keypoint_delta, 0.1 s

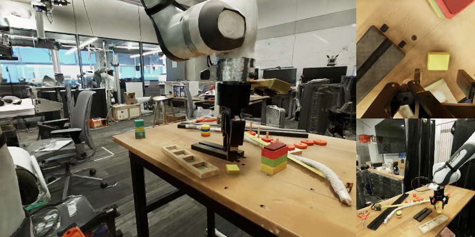R 122 180 450, -2 100 -2, -6 -2 -100, 51. Camera 227, -1 20 98, 100 3 0

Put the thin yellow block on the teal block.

R502503492505498501506501510
